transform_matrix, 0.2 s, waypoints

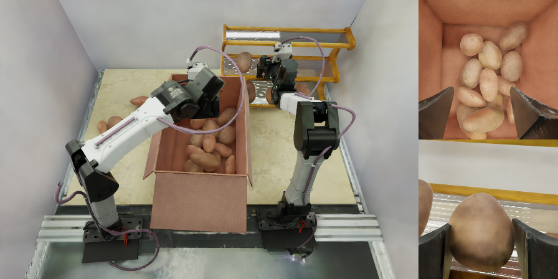R 600 -315 179, 99 6 -9, 6 -100 -2, 69. L 322 -22 256, 70 -11 -70, -7 -99 9, 72. Camera -122 -17 859, 48 -4 -88, -6 -100 1
right matrix: 0.095 0.059 0.994 0.600 -0.010 -0.998 0.061 -0.315 0.995 -0.016 -0.094 0.179; gripper: 0.069
left matrix: 0.705 -0.075 0.705 0.322 0.008 -0.994 -0.113 -0.022 0.709 0.086 -0.700 0.256; gripper: 0.072

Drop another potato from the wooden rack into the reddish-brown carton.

right matrix: -0.055 0.079 0.995 0.588 -0.009 -0.997 0.079 -0.314 0.998 -0.005 0.055 0.227; gripper: 0.027
left matrix: 0.609 0.057 0.791 0.346 0.149 -0.988 -0.043 0.047 0.779 0.144 -0.611 0.318; gripper: 0.080
